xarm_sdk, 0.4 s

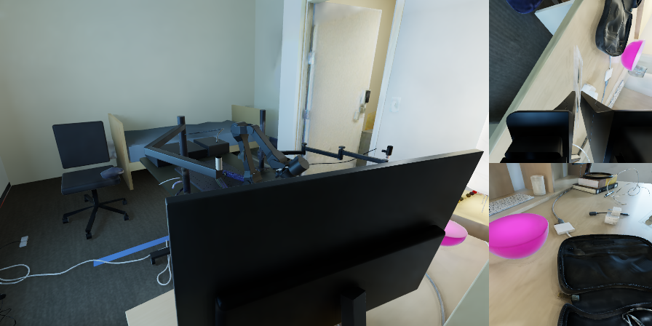R 309 107 91, 62 35 -70, 52 48 70, 4. Camera 876 -667 603, -76 55 -33, 59 81 0
arm.set_servo_cartesian([308.9, 107.2, 90.6, 134.9, 6.7, 126.2])
arm.set_gripper_position(43)

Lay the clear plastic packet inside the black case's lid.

arm.set_servo_cartesian([310.3, 107.8, 125.8, 134.3, 6.7, 126.2])
arm.set_gripper_position(0)
